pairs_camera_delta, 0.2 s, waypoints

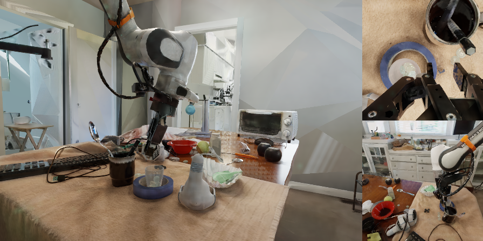R -93 87 584, -32 95 1, -28 -10 96, 30. Camera 244, 3 -100 -9

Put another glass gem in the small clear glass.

position x=-8 y=+31 z=+36 rotation rx=-1.8 ry=+9.5 rz=+8.2 grip=-1
